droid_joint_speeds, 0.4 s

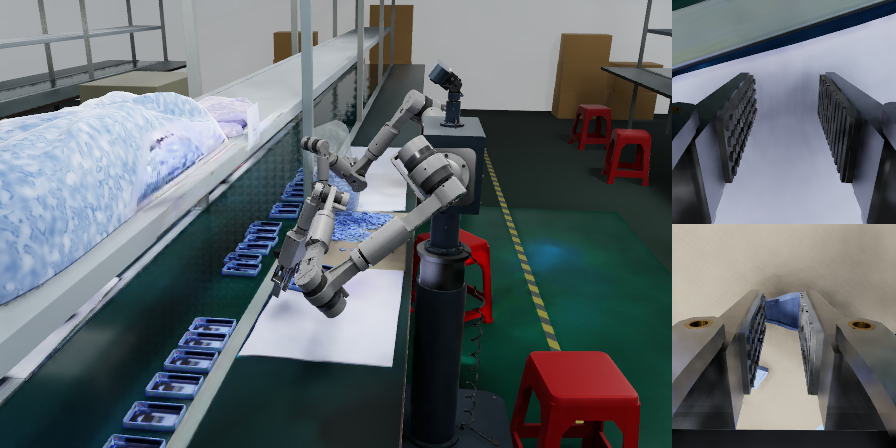R joints -56 86 75 -113 39 130 15, 354 -207 45, 0 0 -100, 64 -77 0, 17. L joints 41 78 -42 -118 -38 105 -68, 411 220 59, 35 -11 -93, -31 -95 0, 32. Camera 36 1767 831, 13 -93 -34, -99 -14 0

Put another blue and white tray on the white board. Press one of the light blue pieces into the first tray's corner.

[0.08, 0.04, -0.06, 0.11, 0.01, -0.05, -0.04, 0.80, -0.01, 0.01, 0.01, 0.00, 0.00, 0.02, -0.01, 0.58]
